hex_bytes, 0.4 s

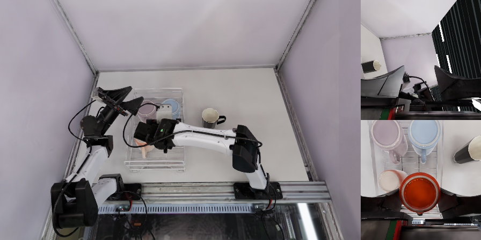R -94 785 390, -3 72 69, 100 2 2, 86. L -195 592 466, 59 -32 74, -24 -95 -22, 87. Camera 953, -3 86 51, 100 4 0

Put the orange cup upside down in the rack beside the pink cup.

8028038007FC7FF8127BF800800800800800800002
